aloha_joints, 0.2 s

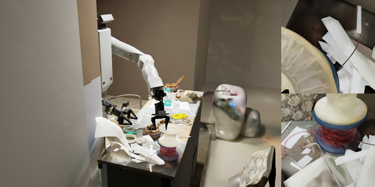R joints 31 -3 -4 125 -5 -25 0, 444 -253 184, 93 -2 -37, -2 -100 -2, 89. L joints 73 -4 -96 -53 71 46 8, 650 -316 194, 21 -45 -87, -91 -41 0, 63. Camera 1002 -1657 928, -32 88 -34, 94 34 0
[1.270, -0.070, -1.684, -0.933, 1.245, 0.798, 0.137, 0.70, 0.543, -0.052, -0.062, 2.181, -0.092, -0.444, -0.002, 0.99]

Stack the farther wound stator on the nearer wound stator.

[1.298, 0.010, -1.649, -1.070, 1.276, 0.863, 0.085, 0.72, 0.543, -0.052, -0.062, 2.181, -0.092, -0.444, -0.002, 0.99]
